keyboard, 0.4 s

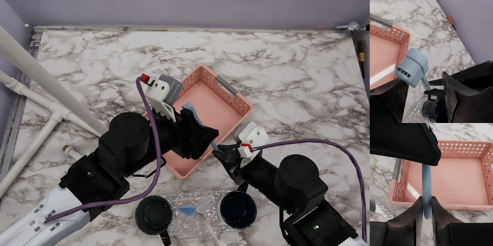R 76 563 140, -71 28 65, 68 0 74, 12. L 39 507 175, 77 26 59, 61 -58 -54, 46. Camera 756, 0 94 34, 100 0 0

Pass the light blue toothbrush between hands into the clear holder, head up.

R> x12 L> s1
